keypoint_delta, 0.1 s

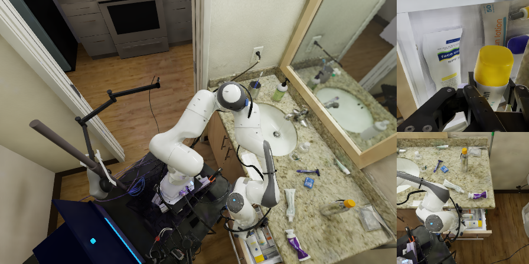R 290 1022 73, 44 88 -19, 89 -40 23, 36. Camera 996, 0 85 53, 100 0 0

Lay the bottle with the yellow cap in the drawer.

R485501502533480490469509475
